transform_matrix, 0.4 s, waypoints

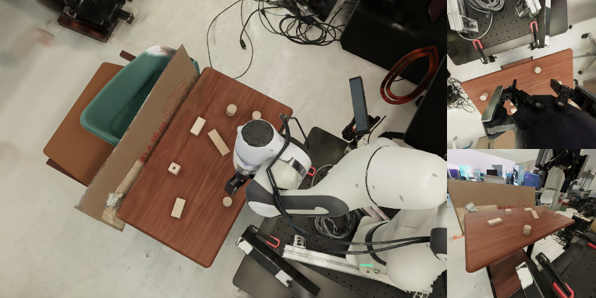R 438 57 168, -1 10 -99, 23 97 10, 88. Camera 357 311 1415, 14 -23 -96, -86 -52 0
matrix: -0.973 0.232 -0.009 0.438 0.230 0.968 0.101 0.057 0.032 0.096 -0.995 0.168; gripper: 0.088

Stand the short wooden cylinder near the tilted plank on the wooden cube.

matrix: -0.970 0.241 -0.002 0.456 0.241 0.970 -0.006 0.117 0.001 -0.006 -1.000 0.059
